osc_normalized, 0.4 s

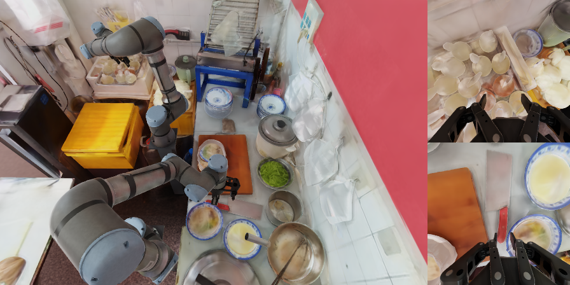R 332 -117 77, -2 -9 -100, -18 -98 9, 35. L -323 828 175, 12 23 -97, 90 -43 1, 84. Camera 321 -504 1091, 0 58 -81, 100 1 0

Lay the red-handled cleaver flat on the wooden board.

[0.065, -0.024, 0.003, 0.036, -0.012, -0.041, 0.00, 0.000, 0.000, 0.000, 0.000, 0.000, 0.000, -0.90]
